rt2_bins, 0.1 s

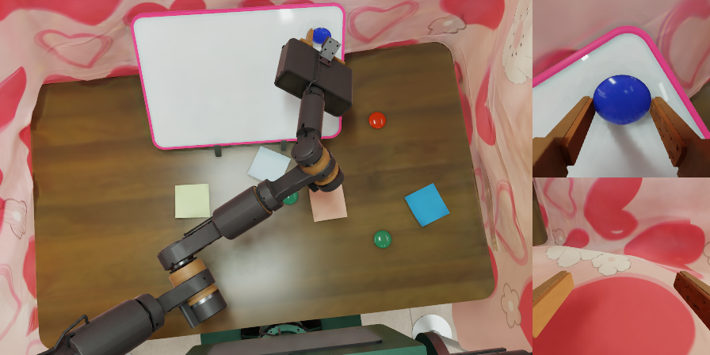R 386 -391 511, 94 0 -35, 35 4 93, 72. L 619 -127 204, 87 -23 -44, -41 -83 -38, 39. Camera 199 24 1132, 17 -2 -98, -11 -99 0

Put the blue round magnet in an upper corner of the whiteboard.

0 128 128 128 128 128 128 0 129 128 128 128 128 128 130
